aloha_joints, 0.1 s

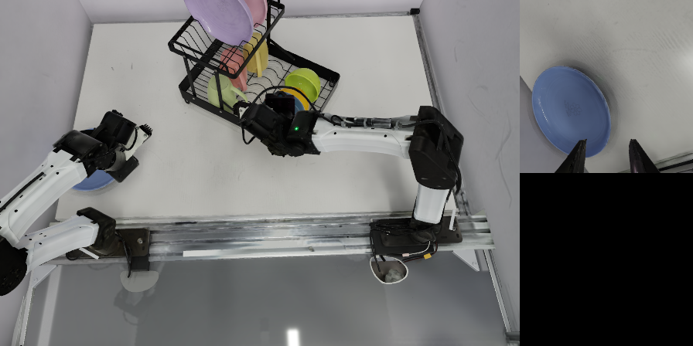R joints 67 106 80 -25 61 -45, 308 -55 216, 92 -6 -38, -38 -3 -92, 7. L joints -28 56 39 -57 -18 18, 193 358 123, 39 15 -91, -62 -69 -38, 39. Camera -240 3 1009, 40 0 -92, -4 -100 -2
[-0.497, 0.971, 0.677, -0.989, -0.317, 0.312, 0.41, 1.165, 1.850, 1.390, -0.432, 1.067, -0.786, 0.08]

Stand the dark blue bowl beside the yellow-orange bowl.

[-0.547, 0.967, 0.583, -1.025, -0.426, 0.205, 0.42, 1.187, 1.911, 1.350, -0.236, 1.222, -0.909, 0.00]
